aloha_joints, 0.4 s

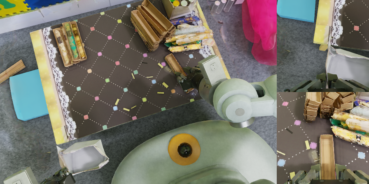R joints -30 48 -54 110 88 -13 63, 424 -83 22, 57 10 -82, 17 -99 0, 26. L joints -14 11 95 -134 -106 20 -38, 255 332 96, 33 -5 -94, 9 -99 8, 5. Camera 208 136 844, 23 -8 -97, -35 -94 0
[-0.252, 0.187, 1.653, -2.339, -1.845, 0.343, -0.660, 0.05, -0.523, 0.837, -0.943, 1.924, 1.534, -0.233, 1.093, 0.25]

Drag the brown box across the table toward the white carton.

[-0.252, 0.187, 1.653, -2.339, -1.845, 0.343, -0.660, 0.02, -0.523, 0.840, -0.942, 1.924, 1.536, -0.233, 1.098, 0.19]
